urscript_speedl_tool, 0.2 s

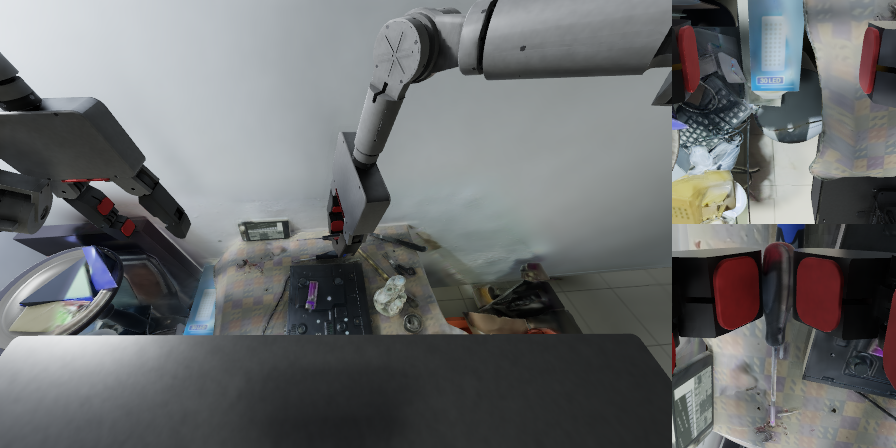R 9 528 353, -14 99 9, 22 12 -97, 3. L -424 439 316, 2 100 -1, 100 -2 1, 106. Base. Head 0 52. Camera 638, 1 79 61, 100 -1 0

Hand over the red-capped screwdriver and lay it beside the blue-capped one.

speedl(in_tool([-0.032, 0.005, 0.000, 0.00, -0.03, 0.51]), a=5) # right
rq_move(255) # right
speedl(in_tool([0.000, 0.000, 0.000, 0.00, 0.00, 0.00]), a=5) # left
rq_move(0) # left
set_base([0.000, 0.000, 0.00])
set_head([0.00, 0.00])
